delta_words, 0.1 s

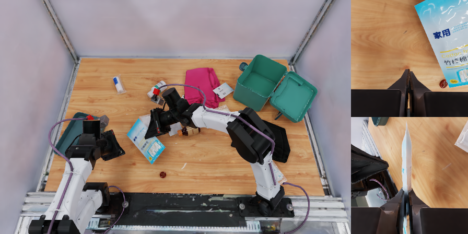R -122 884 426, -85 52 -6, 47 80 37, 4. L -221 897 364, 28 81 51, 89 -42 18, 0. Camera 979, -1 87 50, 100 1 0

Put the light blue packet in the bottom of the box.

R left 9 up 13 away 3 tipaway 2 ccw 1 tipleft 3 close 4 L right 1 up 3 away 4 tipaway 1
